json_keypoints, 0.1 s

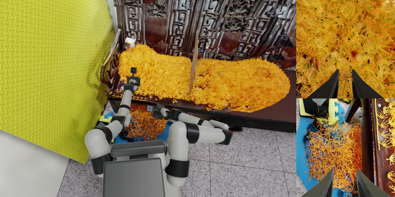R 384 -78 82, 36 56 -75, 93 -23 27, 32. L 681 24 89, 76 -20 -62, -23 -97 4, 18. Camera -135 -32 1227, 48 -2 -88, -7 -100 -2
{"right": {"points": [340.9, -145.1, 172.2, 359.6, -72.1, 75.3, 408.4, -84.3, 89.6]}, "left": {"points": [590.3, 49.0, 164.1, 676.5, 5.8, 90.2, 685.5, 43.1, 88.8]}}

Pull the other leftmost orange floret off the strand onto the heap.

{"right": {"points": [334.8, -154.0, 177.4, 352.7, -80.8, 80.2, 403.1, -93.6, 94.9]}, "left": {"points": [592.1, 46.0, 160.9, 680.5, 11.1, 86.9, 685.2, 30.5, 86.1]}}
